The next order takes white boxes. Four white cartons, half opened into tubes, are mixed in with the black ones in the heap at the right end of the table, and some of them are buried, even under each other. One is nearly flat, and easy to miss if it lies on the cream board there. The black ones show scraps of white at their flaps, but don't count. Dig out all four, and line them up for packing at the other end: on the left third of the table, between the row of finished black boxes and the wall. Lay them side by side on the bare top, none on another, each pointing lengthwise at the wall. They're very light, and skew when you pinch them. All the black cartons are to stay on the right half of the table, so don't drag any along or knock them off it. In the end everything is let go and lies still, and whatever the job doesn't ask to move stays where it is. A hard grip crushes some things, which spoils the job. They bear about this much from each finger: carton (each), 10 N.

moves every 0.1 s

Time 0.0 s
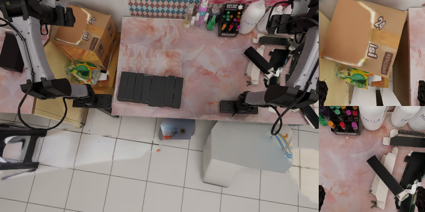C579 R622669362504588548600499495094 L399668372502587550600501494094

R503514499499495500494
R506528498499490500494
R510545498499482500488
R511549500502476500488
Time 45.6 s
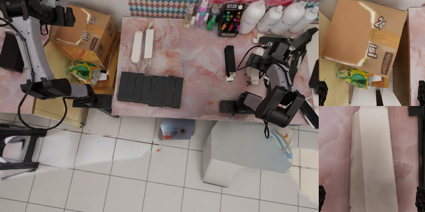C579 R634734352522587544592496461093 L399668372502587550600502494094

R502502507507493502500
R499498508506494502500
R496496508506495503500
R495497507505496503500
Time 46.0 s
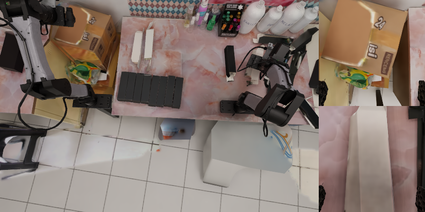C579 R635734352522586546593496464093 L399668372502587550600502494094

R495497506505497503500
R496498505504497503500
R496498504504497503500
R497499502503498502500
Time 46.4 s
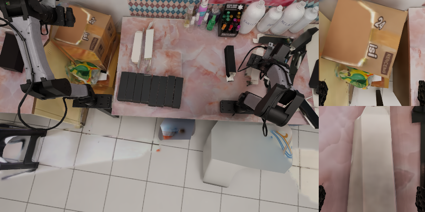C579 R634734353519585548594498465093 L399668372502587550600502494094

R497499501
R498498501
R500497501
R501497501
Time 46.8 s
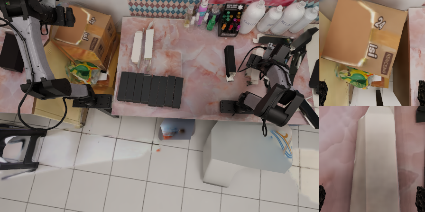C579 R634734353517585549594500467093 L399668372502587550600502494094

R501497501
hold
hold
hold
R502506500
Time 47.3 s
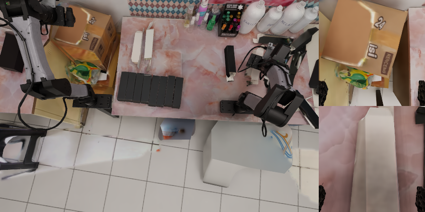C579 R634734354518585550594500467093 L399668372502587550600502494094

R503512499500499500500
R503518499
R502523498
R500524500
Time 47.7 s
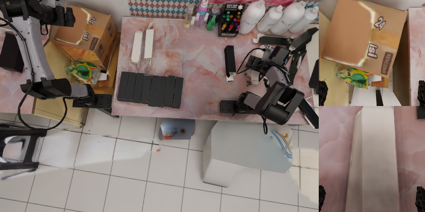C579 R634737353518585550594500467093 L399668372502587550600502494094

R500523501
R501520503
R501518503
R502512503
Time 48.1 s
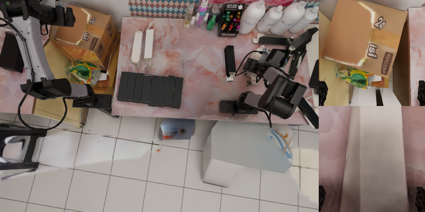C579 R634744353517585550594500467093 L399668372502587550600502494094

R501507503
R501504502500500500494
R500505500499500500494
R499506498498500501488
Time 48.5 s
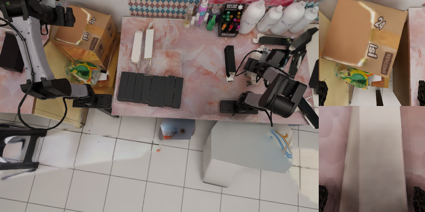C579 R635744354518584552594500467086 L399668372502587550600502494094

R499506497498500501488
R498506497498500501488
R499504498499500501488
R499502499499500500488
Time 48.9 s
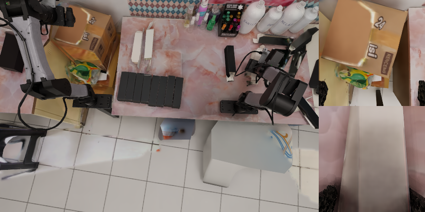C579 R634746353518585550594500467067 L399668372502587550600502494094

R500501500500500500488
R500500500500500500488
R500500499500500500488
R500501498499500500488
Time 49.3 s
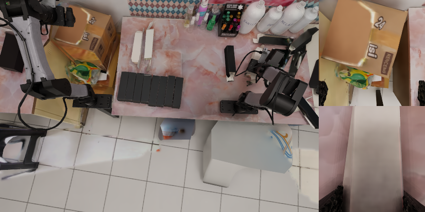C579 R634745354517584552595501468050 L399668372502587550600502494094

R500502497498500500488
R501502497498501500492
R501502496
R501502496
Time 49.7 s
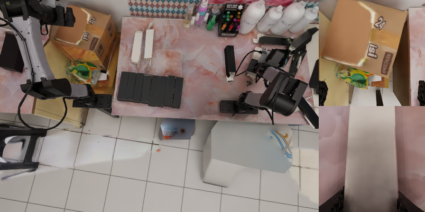C579 R634745354516584552595502468042 L399668372502587550600502494094

R501502496
R501502496
R501502496
R501502497
R500494497
R500487497
R501473498
R500462502
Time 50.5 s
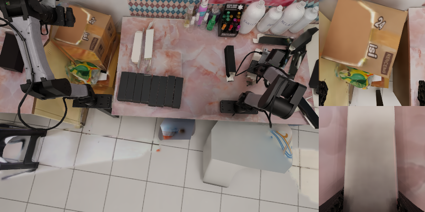C579 R634743351517587547594500467042 L399668372502587550600502494094

R499444508503499499500
R496433510504499499500
R483441508504499500500
R469454506503498501500
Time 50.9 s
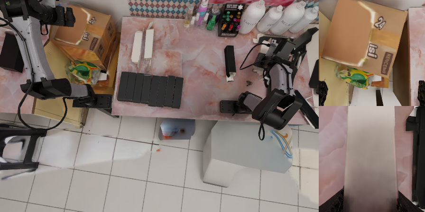C579 R633726354519585549595498467042 L399668372502587550600502494094

R463475503501499503500
R469483503501501503500
R484485506504503502500
R493483509506504501500
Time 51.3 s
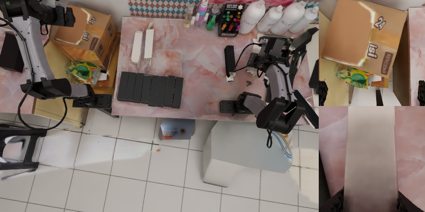C579 R624726351516588544595497470042 L399668372502587550600502494094

R499481512508503500500
R498480513509501500500
R497480515510500500500
R497480515510500501500
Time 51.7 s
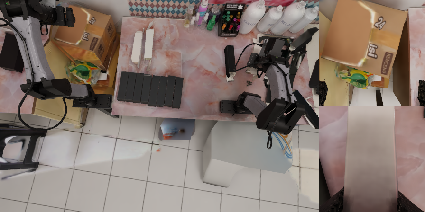C579 R624725351518588544594497467042 L399668372502587550600502494094

R497482514508500501500
R499488511506500501500
R498494508504499501500
R498498505
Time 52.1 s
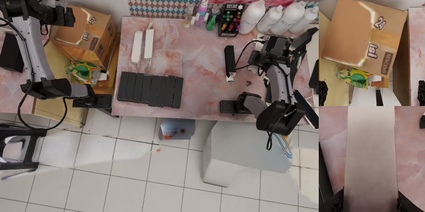C579 R624721353518586548594499466042 L399668372502587550600502494094

R498499504
R498499503
R499500501
hold
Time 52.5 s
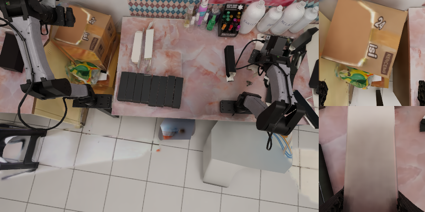C579 R624721354518585550594499467042 L399668372502587550600502494094

hold
hold
hold
hold
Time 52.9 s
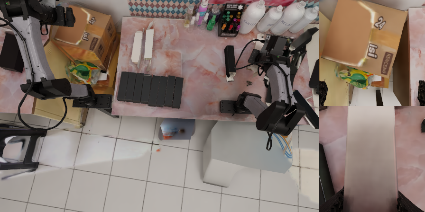C579 R624720355518585550594500467042 L399668372502587550600502494094

R500502499
R500502499
R500502499
R500502499
R500502499
R500502499
R500502499
R484501501499499499500
R468500503499497499500
R447499505500496500500
R441498504499500499500
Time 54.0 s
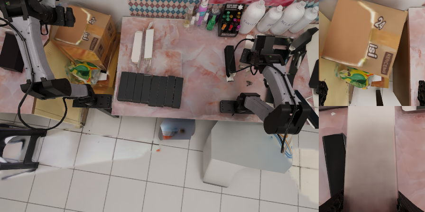C579 R609720357510584553598502479042 L399668372502587550600502494094

R436498505499502498500
R436496508499505498500
R437492511501506497500
R438491512502507497500
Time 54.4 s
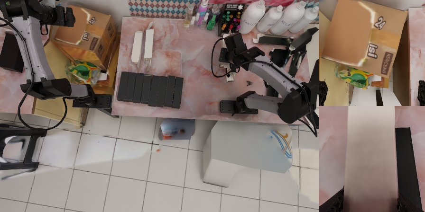C579 R582720360504585552599502489042 L399668372502587550600502494094

R437491513502506497500
R437494514502505496500
R437496515502504496500
R436497516502502495500
